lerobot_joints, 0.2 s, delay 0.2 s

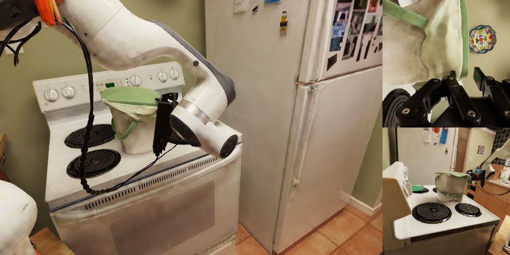R joints 14 11 -40 -133 91 77 -39, 529 65 200, 29 95 7, 21 -13 97, 35. Camera 5 -461 457, 73 54 -43, 57 -82 -5
{"j1.pos": 14.2, "j2.pos": 11.2, "j3.pos": -40.1, "j4.pos": -132.6, "j5.pos": 91.2, "j6.pos": 76.7, "j7.pos": -39.1, "grip.pos": 40}

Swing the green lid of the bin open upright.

{"j1.pos": 14.3, "j2.pos": 10.5, "j3.pos": -40.1, "j4.pos": -133.4, "j5.pos": 91.1, "j6.pos": 77.2, "j7.pos": -39.1, "grip.pos": 0}
